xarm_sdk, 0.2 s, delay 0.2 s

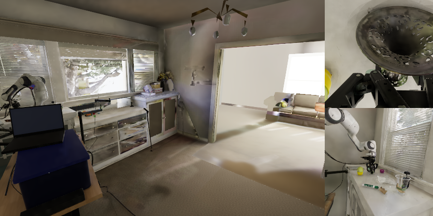R 499 250 27, 2 -26 -96, 100 7 0, 49. Camera -2048 -81 601, 79 -56 -25, -58 -82 0
arm.set_servo_cartesian([499.4, 250.0, 26.6, 179.9, 15.2, 93.9])
arm.set_gripper_position(468)

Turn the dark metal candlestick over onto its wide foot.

arm.set_servo_cartesian([497.5, 250.6, 27.0, 180.0, 11.4, 94.0])
arm.set_gripper_position(465)
